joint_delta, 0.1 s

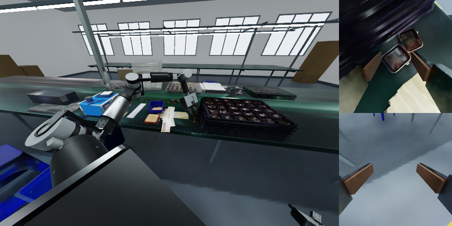R joints 111 -78 -86 -79 18 52 -9, 711 -447 -342, 76 4 -65, 3 -100 -2, 74. L joints -23 66 23 -63 -144 74 67, 695 273 25, -6 -53 -85, -99 12 0, 51. Torso joints 338. Base. Head 40 33. Camera 114 36 437, 64 54 -55, 64 -77 0

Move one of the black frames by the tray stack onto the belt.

L489504496516494522500475 B500500500 E499499
